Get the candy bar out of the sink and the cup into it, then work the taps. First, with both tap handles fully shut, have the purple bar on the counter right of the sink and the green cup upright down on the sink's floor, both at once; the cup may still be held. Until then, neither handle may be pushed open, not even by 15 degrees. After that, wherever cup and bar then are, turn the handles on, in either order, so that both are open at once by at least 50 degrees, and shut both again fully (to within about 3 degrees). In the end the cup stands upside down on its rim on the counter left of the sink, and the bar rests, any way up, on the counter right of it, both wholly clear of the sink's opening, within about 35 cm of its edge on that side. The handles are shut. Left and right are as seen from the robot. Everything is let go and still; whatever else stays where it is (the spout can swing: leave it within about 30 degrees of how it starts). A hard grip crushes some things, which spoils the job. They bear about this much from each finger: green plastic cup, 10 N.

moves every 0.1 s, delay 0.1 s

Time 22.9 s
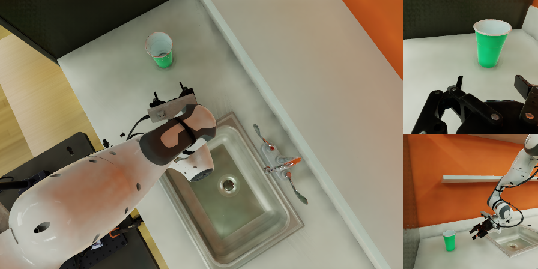C582 R471693322466542584593502537087e438570223

R505511531503504499500
R506511529503503499500
R506510526503503498500
R507508523502503498500
R508506518502503498500
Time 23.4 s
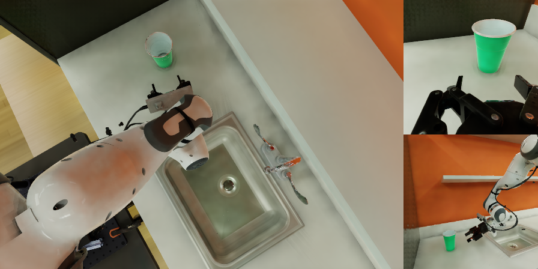C582 R469696329467541585594502535087e439573226

R508504517502503498500
R508504516502503498500
R507504517502503498500
R507505518502503498500
R507505517502502498500
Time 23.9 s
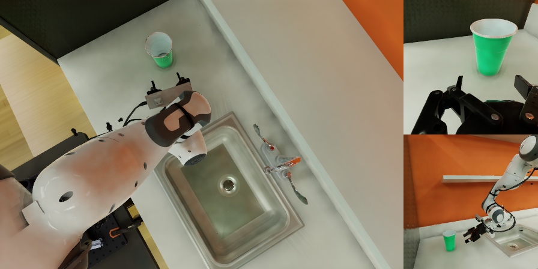C582 R468698332467540586594503534087e440574228

R508504514502502498500
R509503511502502498500
R509502510502503498500
R509502509502503498500
R509501509502502498500
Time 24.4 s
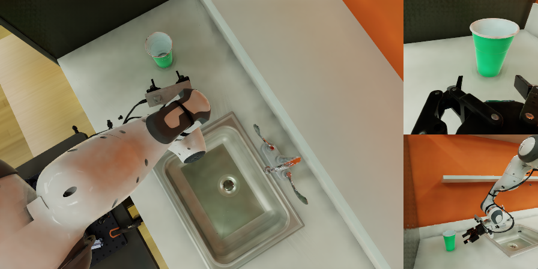C582 R468698334468540586594503534087e441576229

R507501507
R505501505
R503501503
hold
hold
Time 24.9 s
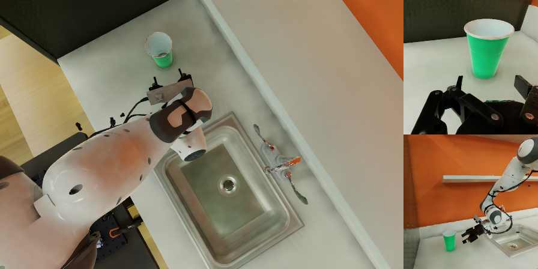C582 R470699336470539587594501533087e442577229

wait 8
R498500504
R497501510
R494503521
R492506532
R491509536
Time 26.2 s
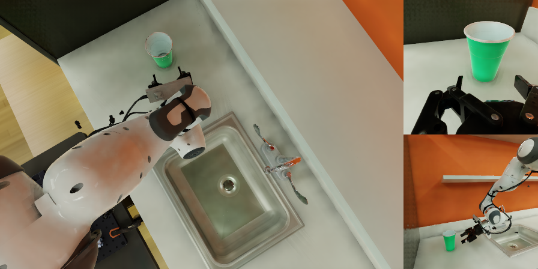C582 R469698339470539587594500533087e442578230

R490511537
R491511533
R494510529
R495509526
R496508525
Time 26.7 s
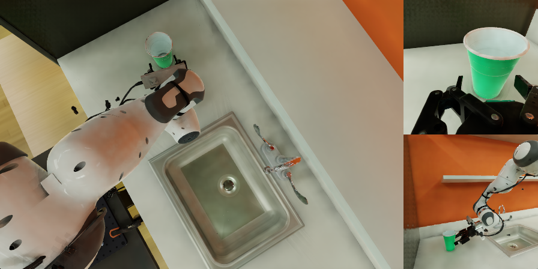C582 R465700350469539587594499533087e442581235

R496507524
R496507522
R497506517
R499506511
R500506507
